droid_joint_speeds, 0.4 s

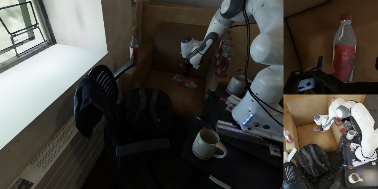R joints -55 69 10 -86 -63 149 5, 436 -491 -164, -14 -33 -93, 0 94 -33, 88. Camera 119 683 588, 43 -63 -65, -82 -57 1

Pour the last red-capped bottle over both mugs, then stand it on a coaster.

[-0.03, 0.01, 0.03, 0.01, -0.04, -0.01, 0.02, 0.00]
